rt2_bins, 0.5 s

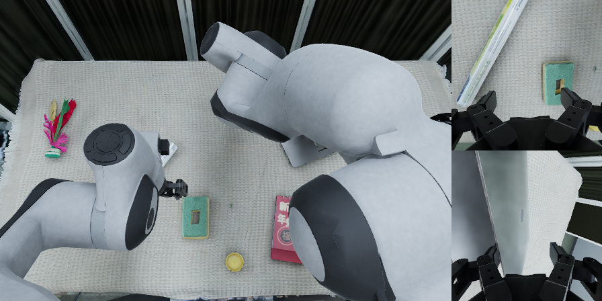R 572 -227 147, -2 -73 -68, 22 -67 71, 63. L 313 141 149, 0 0 -100, 0 -100 0, 85. Camera 151 -15 872, 35 0 -94, -1 -100 0

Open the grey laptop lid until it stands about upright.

0 128 131 134 129 128 128 225 128 128 128 128 128 128 0
